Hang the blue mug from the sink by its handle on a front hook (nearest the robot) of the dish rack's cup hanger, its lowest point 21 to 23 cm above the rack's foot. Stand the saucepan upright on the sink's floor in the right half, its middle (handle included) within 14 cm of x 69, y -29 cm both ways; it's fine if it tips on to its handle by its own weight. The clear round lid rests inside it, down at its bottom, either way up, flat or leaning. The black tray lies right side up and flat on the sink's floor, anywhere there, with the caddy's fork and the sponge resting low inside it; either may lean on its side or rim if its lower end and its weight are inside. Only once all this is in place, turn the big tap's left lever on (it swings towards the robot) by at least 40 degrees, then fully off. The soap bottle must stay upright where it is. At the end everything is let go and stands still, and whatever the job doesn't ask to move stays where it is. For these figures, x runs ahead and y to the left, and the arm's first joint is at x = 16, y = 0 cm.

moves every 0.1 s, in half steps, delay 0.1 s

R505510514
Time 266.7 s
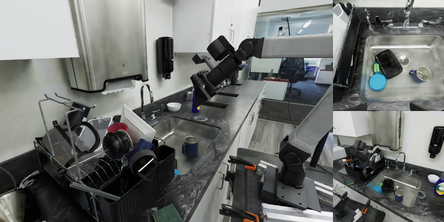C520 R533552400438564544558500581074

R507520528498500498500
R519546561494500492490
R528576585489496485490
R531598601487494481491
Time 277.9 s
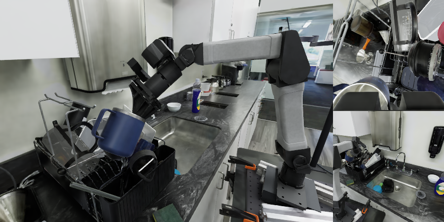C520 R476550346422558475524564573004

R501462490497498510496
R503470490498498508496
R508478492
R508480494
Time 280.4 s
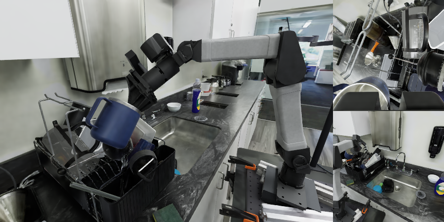C520 R472544346419551470514566574004

R487510511
R487512511
R487512511
R487514513
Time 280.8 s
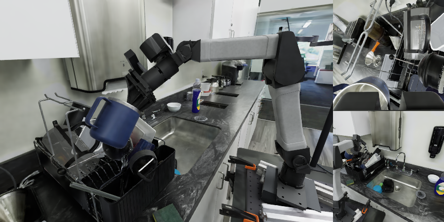C520 R472544346419550469513566574004

R491514511
R494510508
R496502502
R498496498
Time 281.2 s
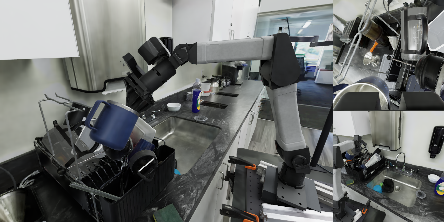C520 R471546347420551469513566574004

R498496498
hold
hold
hold
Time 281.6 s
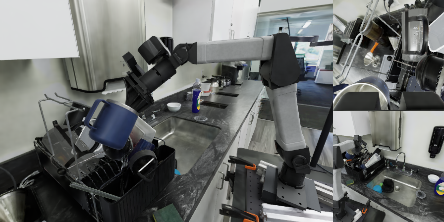C520 R471546347419551469513566574004

hold
R494500504
R488500509
R483500513
R485506515
R485512515496502498496
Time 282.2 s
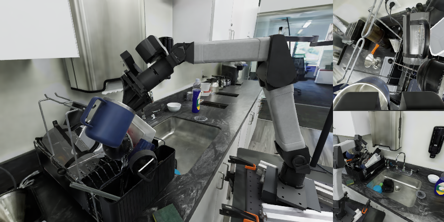C520 R468545348419549469511566574004

R485516513494502500496
R483520515492504502496
R483524517490506501496
R487534513486506499496
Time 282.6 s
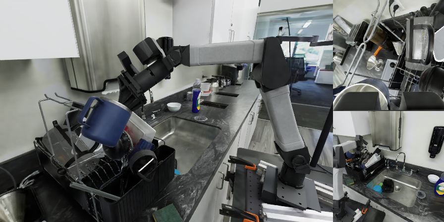C520 R464544349417545466506567574004

R490544505482506497496
R494550496478506493496
R496552492476508491496
R496552492478508491496
